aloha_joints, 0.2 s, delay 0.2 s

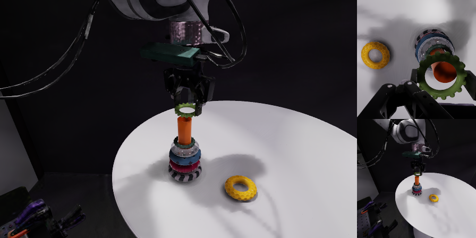R joints -6 9 -4 -115 1 123 -17, 568 -100 228, -2 1 -100, -13 99 1, 66. Camera 181 -469 489, 61 63 -48, 71 -70 -2
[-0.110, 0.149, -0.069, -2.012, 0.019, 2.152, -0.304, 0.74]

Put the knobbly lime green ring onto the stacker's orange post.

[-0.093, 0.129, -0.060, -2.045, 0.013, 2.184, -0.248, 0.51]
